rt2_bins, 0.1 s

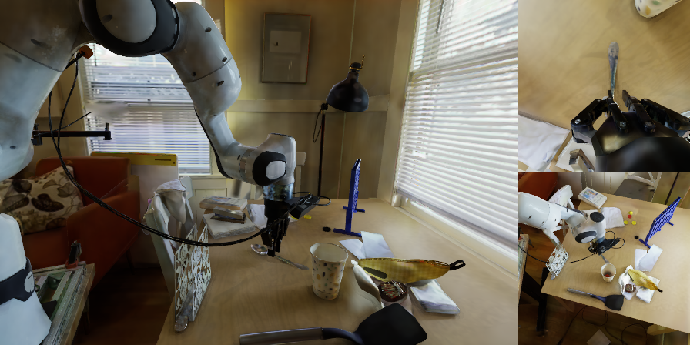R 592 105 31, -2 2 -100, -83 -56 1, 29. Camera 271 -513 428, 39 90 -22, 92 -39 2

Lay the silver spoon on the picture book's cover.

0 128 128 126 128 128 129 168
